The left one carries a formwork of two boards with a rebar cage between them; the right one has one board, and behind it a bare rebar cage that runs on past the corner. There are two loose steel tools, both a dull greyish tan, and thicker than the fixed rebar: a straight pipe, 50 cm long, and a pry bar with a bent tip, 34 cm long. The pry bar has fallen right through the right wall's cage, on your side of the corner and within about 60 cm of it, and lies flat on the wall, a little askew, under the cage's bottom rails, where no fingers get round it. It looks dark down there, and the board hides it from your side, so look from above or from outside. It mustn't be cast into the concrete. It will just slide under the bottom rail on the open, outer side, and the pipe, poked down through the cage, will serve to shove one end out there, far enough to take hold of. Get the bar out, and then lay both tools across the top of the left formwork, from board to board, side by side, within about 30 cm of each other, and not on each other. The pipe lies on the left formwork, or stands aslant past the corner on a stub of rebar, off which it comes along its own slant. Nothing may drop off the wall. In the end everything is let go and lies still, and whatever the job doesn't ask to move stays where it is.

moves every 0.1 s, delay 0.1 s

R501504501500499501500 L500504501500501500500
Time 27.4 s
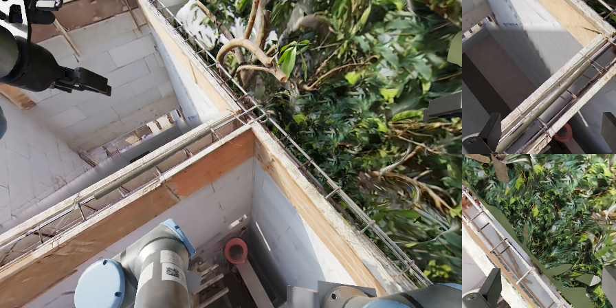C560 R597588317508588547599500484087 L415583342505586550599503486087

R501508501501498502500 L500508501500503500500
R503520503501496503500 L499520503501506499500
R504528504502495505500 L498529505502509499500
R508542506503492507490 L498543507502512498494
R509549507504490509490 L498550508502515498494
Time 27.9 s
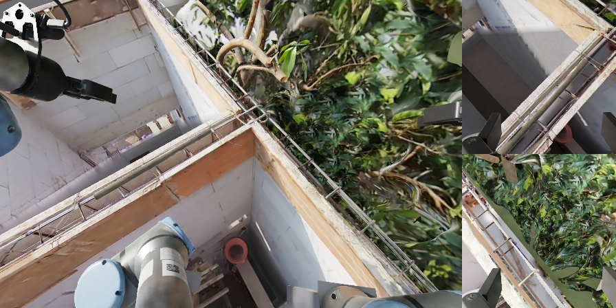C560 R598596318501587550599505490087 L414591343510585551597502478087

R511561509505488511483 L497562510503519497489
R511566510505487513493 L497569511504521497495
R513571510505486513486 L497573512504522497490
R513571509505486513492 L497573511503521497495
R513572509506486513486 L496572512503522497491
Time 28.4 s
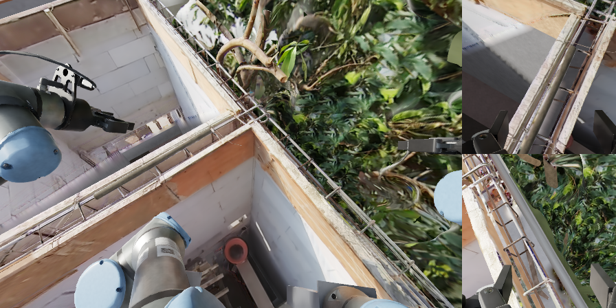C560 R603624322475580554597523511067 L413620348529582549586500449074

R512572509506486514493 L497573511503522497500
R512571510506486513486 L497567510503520497492
R512570510505486513492 L498561509503518497500
R511565508505487512487 L498548507503514498494
R511558508504488511494 L498540506502512499500
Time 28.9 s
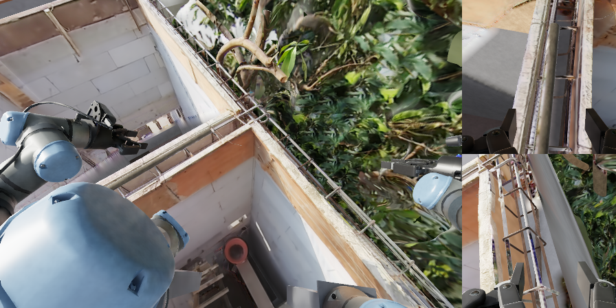C560 R609657327447567552585540534050 L412651352547578541566499425063

R509546506504491509492 L499526504501507499500
R507538506503493507500 L499518503500505499500
R504525503502495505500 L500507501
R503517503501497503500 L500503500
R502507501
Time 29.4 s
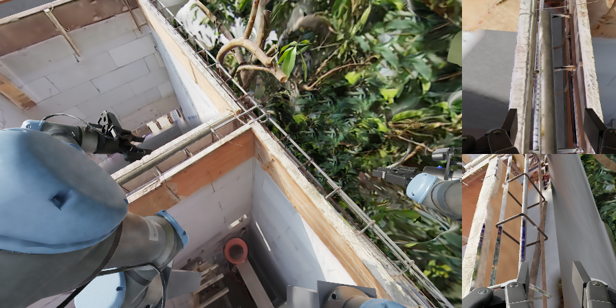C560 R612675329434558548575548546041 L412661354552577537558499419061

R501503501
hold
hold
L500504501
L500508501
L501519500
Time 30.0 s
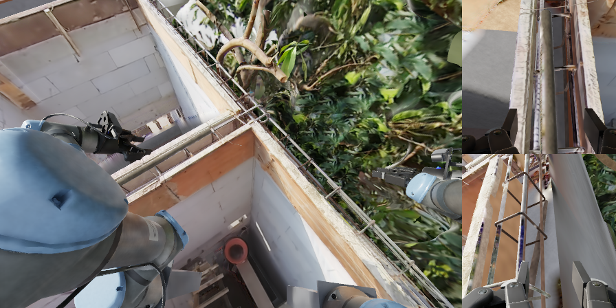C560 R612676329433557548574548547041 L411661354552577537558500419061

L502528499
L503539498501500499500
L503545499
L503544499
L502539499
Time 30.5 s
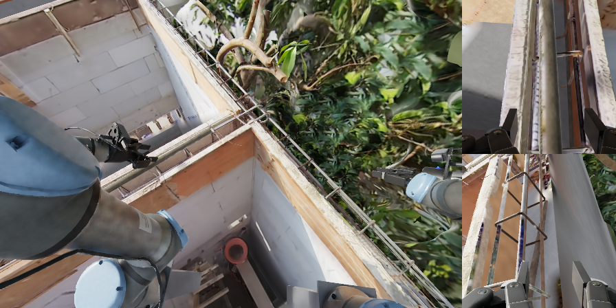C560 R612676329433557548574548547041 L412676354552577538558501419061

L502531499
L501527499
L501519500
L501514499
L501507500500500499460
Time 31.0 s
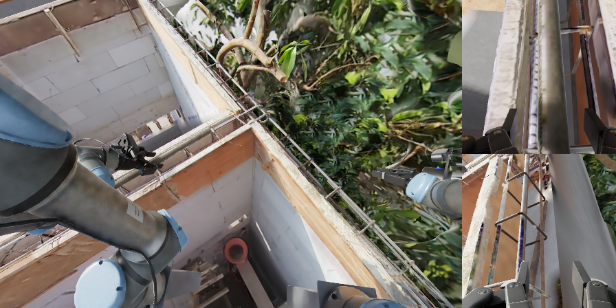C560 R612676329433557548574548547041 L412689354552577538558501419061

L501504499500500499460
L501501500500500499460
L500500500500500500460
L501500500500500500472
L500500500500500500475
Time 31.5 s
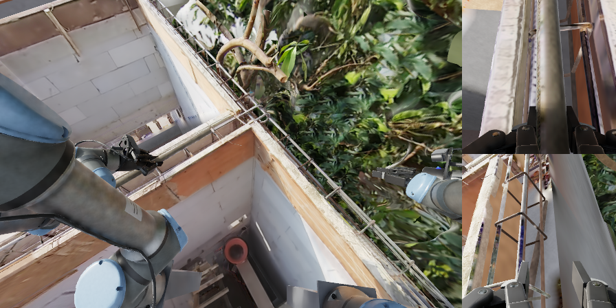C560 R612676329433557548574548547041 L412690354553576538558500419026

L500500500500500500474
L500500500500500500474
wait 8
L500496500
L500491500
L500479500
L499470501
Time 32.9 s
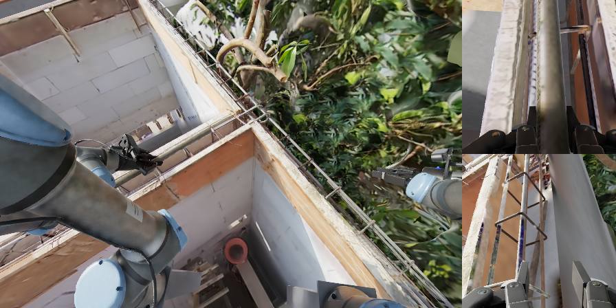C560 R612676329433557548574548547041 L412688353553576537558500418026

L500458501
L501451501
L511447501496498501490
L520447501493495501490
L538453500487491503490
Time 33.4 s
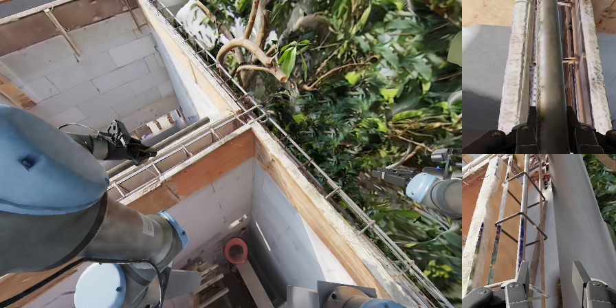C560 R612676329433557548574548547041 L415668353552577536559498419026

L549459500484488503490
L562466500480486504490
L565468501478485504490
L567469501477485505490
L566468501478484504490
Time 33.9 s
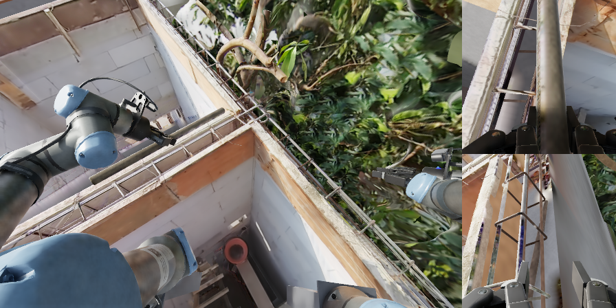C560 R612676329433557548574548547041 L436652353543587524573483434026

L567468500478484504490
L567468500478484504490
L567467501478485504490
L566467500478485504490
L566467500478485504490
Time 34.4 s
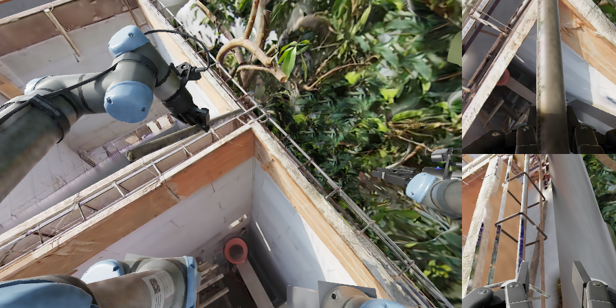C560 R612676329433557548574548547041 L470636353533595498589469466026

L566467500478485505490
L567469500478485505490
L568469501478484504490
L570474500477484504490
L571477500477484504490
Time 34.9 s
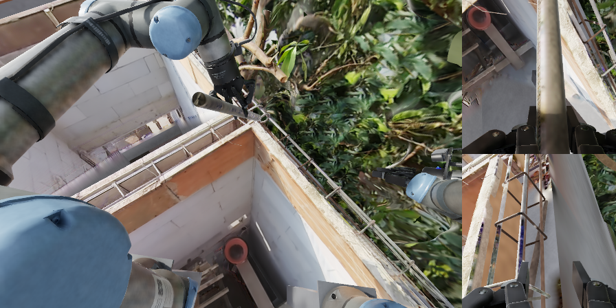C560 R612676329433557548574548547041 L501622353529591472595469500026

L573482500476484504490
L574485500476483504490
L574489500476483505490
L574492500476483505490
L567496501478485504490
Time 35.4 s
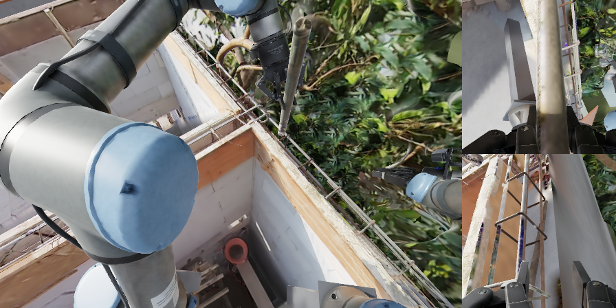C560 R612676329433557548574548547041 L534614352534578448592483535026

L561499500480486503490
L545507500485490503490
L534513500489492502490
L517523500494496501490
L509527500498498500490
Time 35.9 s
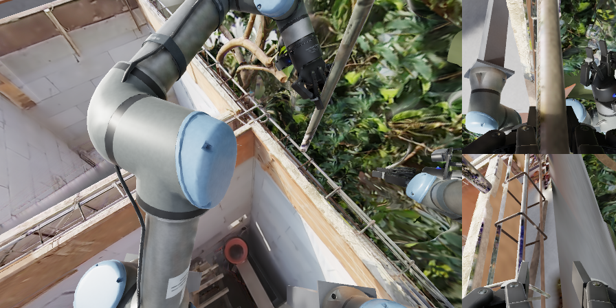C560 R612676329433557548574548547041 L557617352541565436585499553026

L501525499
L501517499
L500507499
L500502499
hold
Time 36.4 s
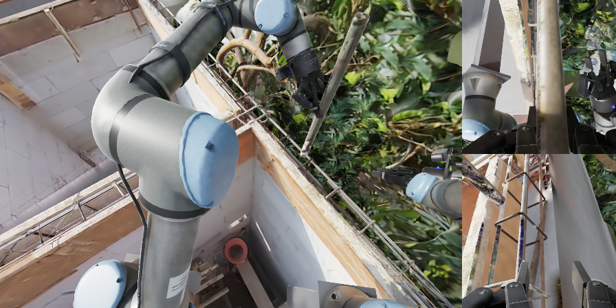C560 R612676329433557548574548547041 L558625352542564436584500554026

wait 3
L500503500499500501490
L501508501
L502521503498500502490
L503530505498500503490
L504539505498500504490
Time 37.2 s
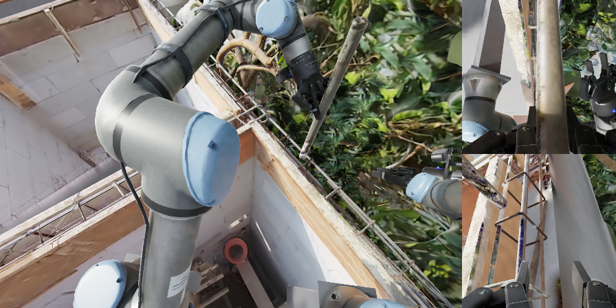C560 R612676329433557548574548547041 L558629353541564435584502554026

L505540505498500504490
L505542504498500503490
L505542504497500503490
L505540503498500503490
L505538503498500503490
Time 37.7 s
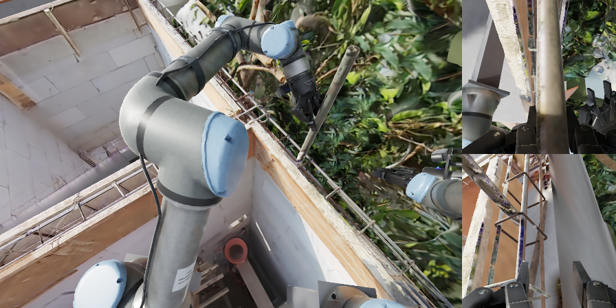C560 R612676329433557548574548547041 L560647355537564433584508554026

L502531502
L499526500
L498521498
L498521499
L498520499
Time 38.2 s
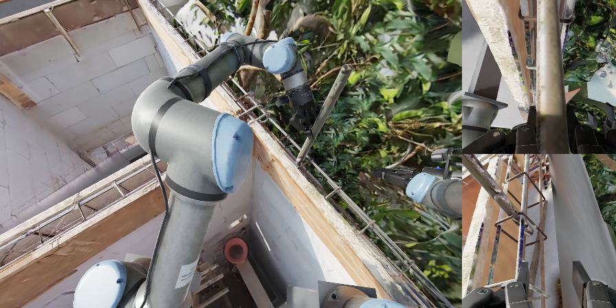C560 R612676329433557548574548547041 L561659355536564432584510554026

L497520499
L496513498500500499490
L495508498501500498490
L493502496503500495490
L491499494505500493490
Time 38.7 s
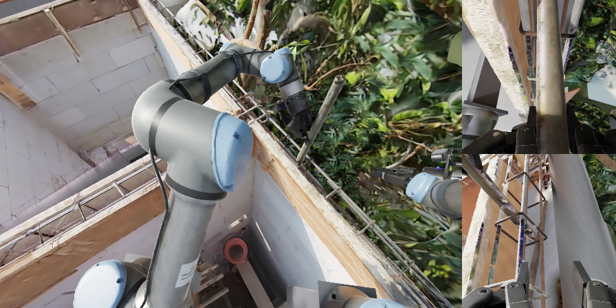C560 R612676329433557548574548547041 L560665354537564433584508554026

L490498493505500492490
L490499493505500492490
L491499494505500491490
L491500494506500491490
L493499495506500491490
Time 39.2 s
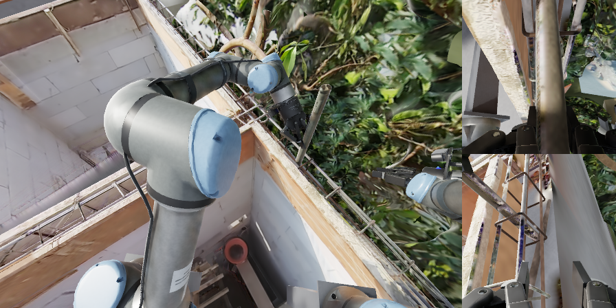C560 R612676329433557548574548547041 L555665351545564437584494554026

L493500495506500492490
L494500496505500492490
L494501496505500492490
L495500497504500493490
L496500497504500494490
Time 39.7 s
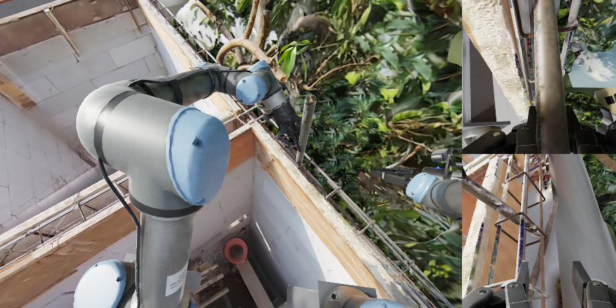C560 R612676329433557548574548547041 L552666348553563443582479552026

L498500499502500497490
hold
hold
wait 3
L501496502499499501490
L501493502498499503490
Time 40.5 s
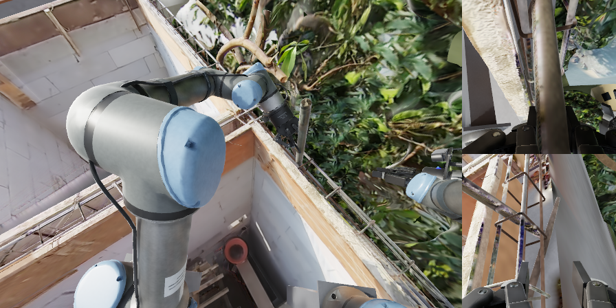C560 R612676329433557548574548547041 L551665347555562444582475552026

L502485502496500506490
L502480501494501509490
L503468501494500509490
L502460500495500507490
R498502503499499500500 L501450499498500504490
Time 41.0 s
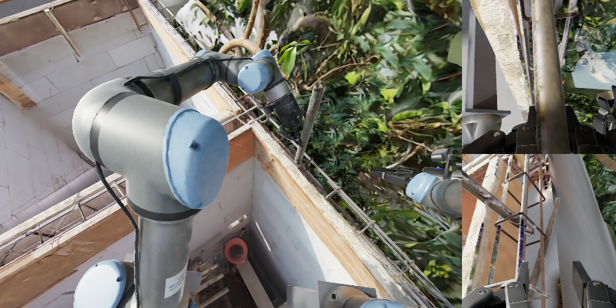C560 R612676329433557548574548547041 L552656349549563440583487554026

R495505506498499500500 L501444500499500503490
R489511515494498501500 L500441499
R484516521492497502500 L499440499
R478522529488496502500 L497441498
R475526533486496502500 L495442498500500501490
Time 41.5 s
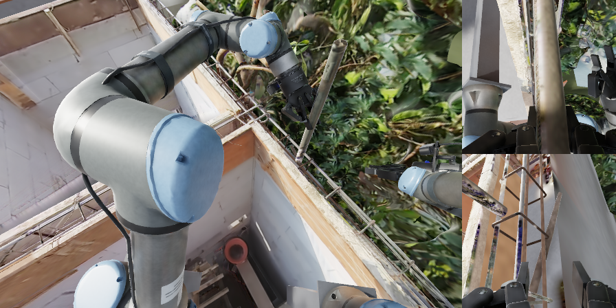C560 R608681335431559541572553545041 L552631348547564439584491554026

R473529536485495503500 L486454499503500503490
R473529536485495503500 L478465500505500505490
R472529536485495503500 L462482501510500507490
R471529537485495502500 L453491502512500509490
R472529537485495503500 L439502503517499512490
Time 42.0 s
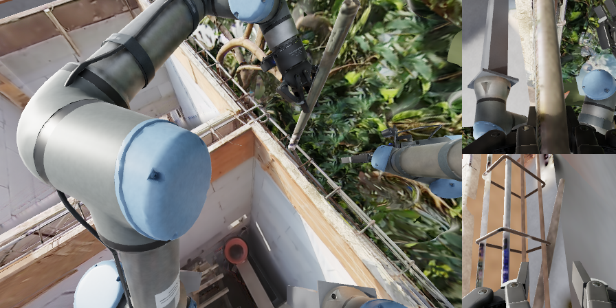C560 R596693351425563521566566536041 L543614349542571444584492553026

R472529536485495503500 L433507504518499514490
R473528536485496503495 L427513505519498515490
R472529536485495503495 L428514505519499514490
R472528536485495503495 L428519505519499514490
R472528536485495503500 L430522504519499514490
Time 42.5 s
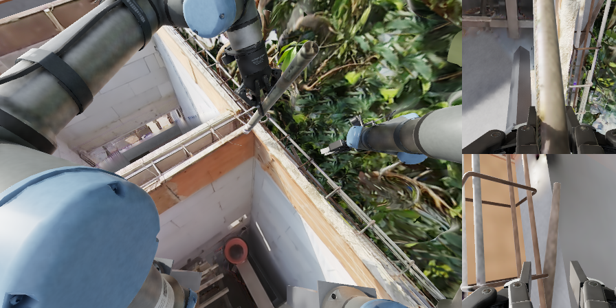C560 R584707368421562500560576524037 L512618351526592469585494553026

R476525532486496502500 L431528505519499514490
R479522528488497502500 L432530504519499514490
R485515518492498501500 L433532505518499513490
R490510512495498501500 L434533504518499513490
R495504505 L435535505517499513490
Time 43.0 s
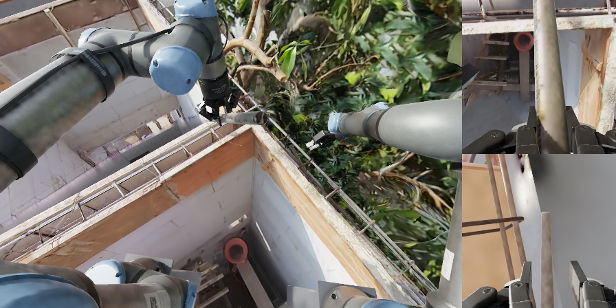C560 R574716380420558484557582512036 L481631354506600499585496552026

R498502503 L435536504517499513490
L435536504517499513490
L436537504517499513490
L437538504517499513490
L437539504517499512490
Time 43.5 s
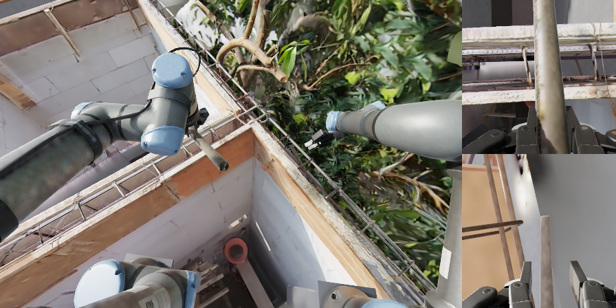C560 R574717381420557483556582512036 L452648357486596526585498553026

L439539503516499512490
L441539503516499512490
L455541502512499509490
L466542501509499507490
L484540500503499503490
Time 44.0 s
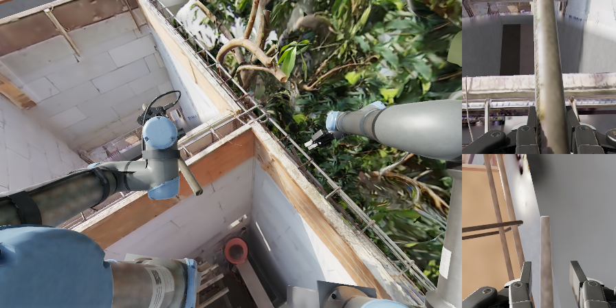C560 R574717381420557483556582512036 L427666359471583548585499553026

L492536499
L499525499
L499518498
L500508498
L500504498
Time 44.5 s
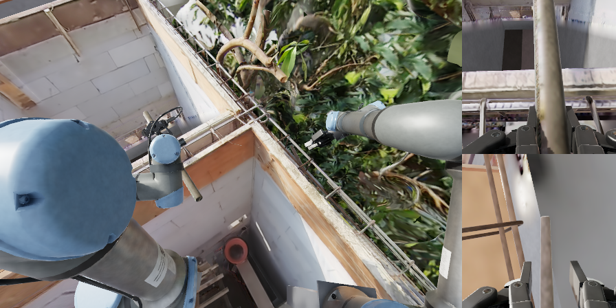C560 R574717381420557483556582512036 L424678359469581549584500554026

hold
hold
R496502499 L499502499
R493504498 L499505499
R485509495 L500509500
R480513492 L500511500
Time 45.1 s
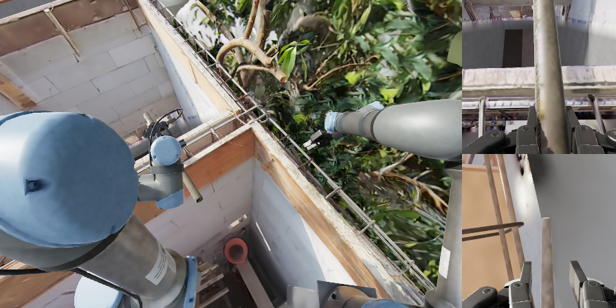C560 R572718381420557483556582512036 L424680359469581549584500554026

R477515492 L500512499
R480514493500499500500 L500512499
R483512495 L500512499
R484512495 L499512500
R487510496 L499510499
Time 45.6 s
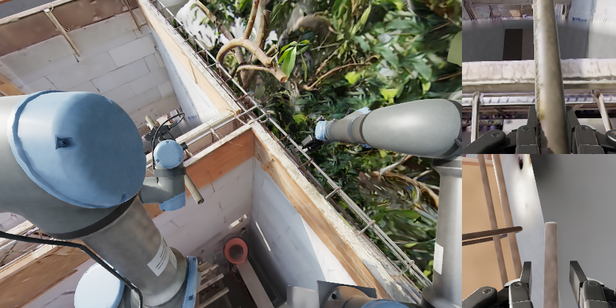C560 R563724379420558483556582513036 L424685359469581549584500554026

R489508496 L500508499
R495504497499500500463 L500504499500500500535
R498502498499500500463 L500502500500500500535
R500501499499500500464 L500500500500500500535
R500500500500500500479 L500501499500500500525
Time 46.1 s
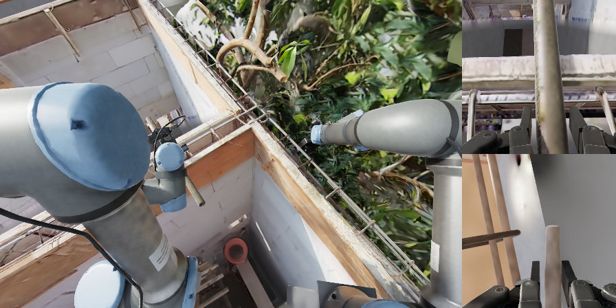C560 R559726378420557482556582513018 L424687359469581549584500554042

R500500500500500500484 L500501499500500500512
R500500500500500500484
R500500500500500500484
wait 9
R499500502 L500496500
R498500505 L500491500
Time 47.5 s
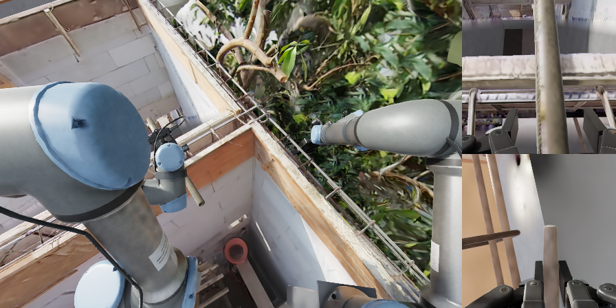C560 R559726378420557482556582513016 L424688359469581549584500554060

R495500512 L500479500
R493500517 L500469501
R491500521500501500490 L501455500501500499500
R491500521 L502447498501501498500
R491500523 L506439491503501492505
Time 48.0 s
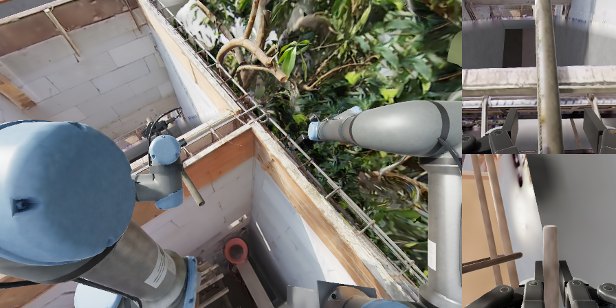C560 R557726384420557482556582512016 L424675358469582549584499554060

R491500524500501500490 L510435485504501488505
R493500527500503500490 L514433477505501482512
R494500530500504500490 L516432473505502480507
R498500536500505500490 L517430472505503479513
R500500538500506500490 L517430472506503479506
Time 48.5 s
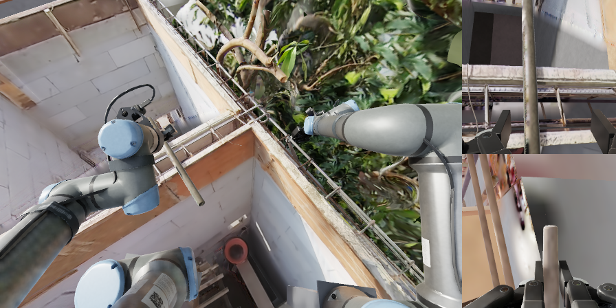C560 R554726397420558486557582511016 L430646349490584554582477551073

R503500540499507500490 L516436474505502481511
R506500540500508500490 L514441476505501482505
R509500541500509500490 L512452481504501486508
R512501540500510500490 L509460484504501488500
R516500539500511502490 L506474490502501493500
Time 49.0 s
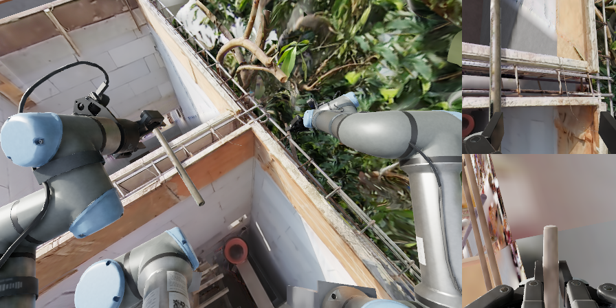C560 R556726415419558495558582503016 L436620338515579559573451547085

R520500538500511502490 L504481493501501496500
R526499533500511505490 L502491497
R531499530500511506490 L501495499
R535499523501511509490
R537499520501511509490
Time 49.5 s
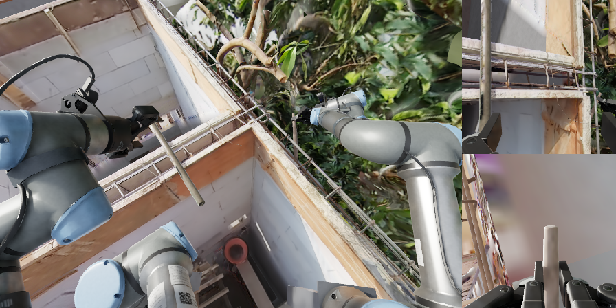C560 R568726430415552510552585494016 L437615336520578560571446546087

R539498515502509509490
R541498513502508509490
R538496508502505509490
R535496505501504508490
R527489499501501507490
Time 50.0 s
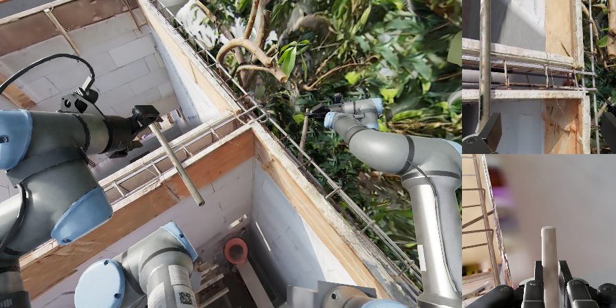C560 R585725436411540522538592491016 L437614336520577560571446545087

R522483494501500506490
R516472488501497506490
R514462485502495505490
R507452483502493504490
R502446482501492503490
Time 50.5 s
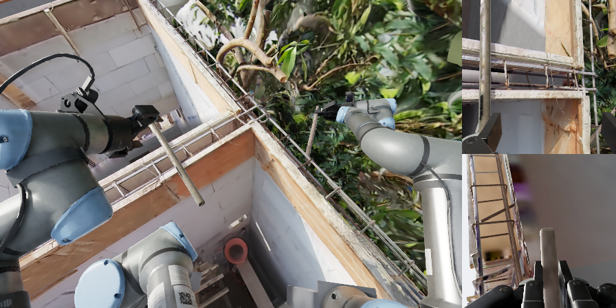C560 R594715432407531519530595493016 L437614336520577560571446545087

R496439483500492502490
R495438483500492501490
R493439484501492501490
R493444484501492501490
R494451488501493500490
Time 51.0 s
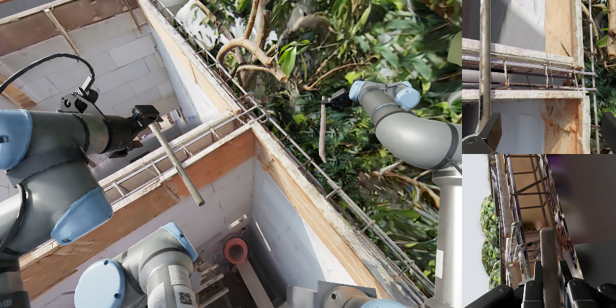C560 R592689423404528507528596497016 L437614336520577560571446545087

R495457489500494500490
R495466492500496500490
R496471493501496500490
R497480496
R498486497
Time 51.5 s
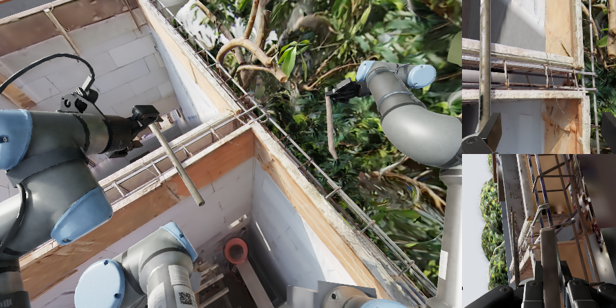C560 R590673419404528500528596500016 L437614336520577560571446545087

R499492499
R500496499
hold
hold
hold
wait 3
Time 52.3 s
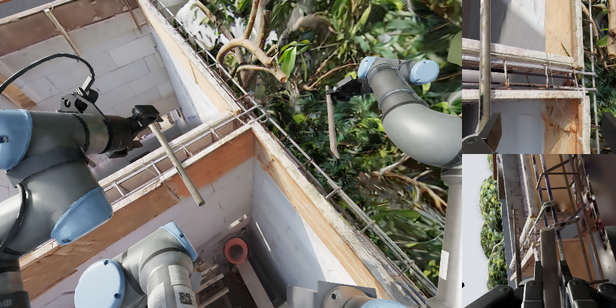C560 R589671419404528499528596501016 L437614336520577560571446545087

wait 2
R497499499
R494498499499499500490
R487495498
R481494498499498500490
R472492494499497500490
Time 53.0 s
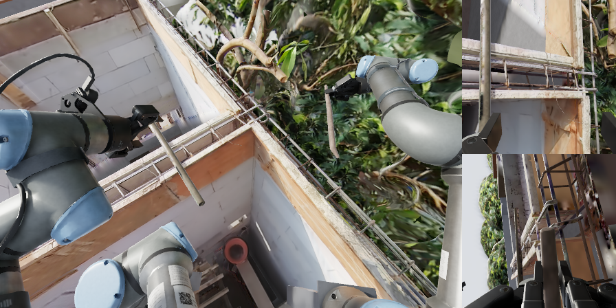C560 R587670418404528498528596500016 L437614336520577560571446545087

R467488494499497500490
R458485492498496499490
R452484492498496499490
R442482490498495499490
R437483488498494499490
